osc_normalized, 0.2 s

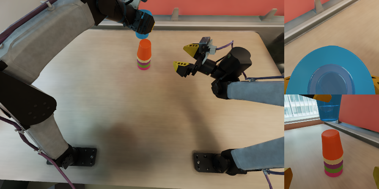R 406 -141 190, 52 85 -2, 85 -52 -2, 93. L 501 25 274, 62 -51 -59, -63 -77 0, 71. Camera 55 5 559, 41 3 -91, 4 -100 -1

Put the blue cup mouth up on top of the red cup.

[0.000, 0.000, 0.000, 0.000, 0.000, 0.000, -1.00, -0.002, -0.016, -0.033, 0.000, 0.000, 0.000, -0.46]
